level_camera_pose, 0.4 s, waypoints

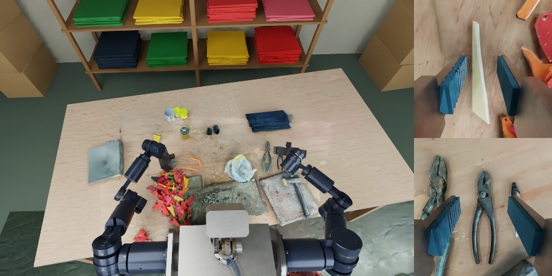R 437 1260 707, 8 84 53, 99 1 -16, 43. L -248 1348 672, 30 95 11, 35 0 -94, 27. Camera 1363, -2 84 54, 100 2 0
R609815427508584553599501484043 L438837418530595511535500406027

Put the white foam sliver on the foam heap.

R609815427508584553599501484042 L432838417521597509541500409027
